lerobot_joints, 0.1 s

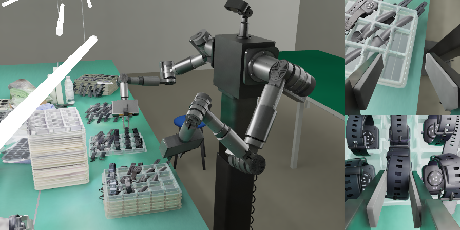R joints 137 -42 -122 -65 89 89 -75, 488 -423 73, 11 56 -82, 98 -20 -1, 19. L joints -120 -76 94 -108 -66 118 43, 465 329 229, -1 -64 -77, -99 -10 9, 40. Camera 936 1619 903, -32 -88 -34, -94 34 0
{"right_j1.pos": 136.7, "right_j2.pos": -42.4, "right_j3.pos": -122.1, "right_j4.pos": -65.2, "right_j5.pos": 89.1, "right_j6.pos": 88.9, "right_j7.pos": -75.4, "right_grip.pos": 24, "left_j1.pos": -119.9, "left_j2.pos": -75.9, "left_j3.pos": 93.5, "left_j4.pos": -107.9, "left_j5.pos": -66.1, "left_j6.pos": 118.4, "left_j7.pos": 42.5, "left_grip.pos": 49}

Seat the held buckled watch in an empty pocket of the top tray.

{"right_j1.pos": 137.2, "right_j2.pos": -41.7, "right_j3.pos": -121.4, "right_j4.pos": -66.7, "right_j5.pos": 89.3, "right_j6.pos": 90.0, "right_j7.pos": -73.5, "right_grip.pos": 15, "left_j1.pos": -119.9, "left_j2.pos": -75.9, "left_j3.pos": 93.5, "left_j4.pos": -107.9, "left_j5.pos": -66.1, "left_j6.pos": 118.4, "left_j7.pos": 42.5, "left_grip.pos": 48}
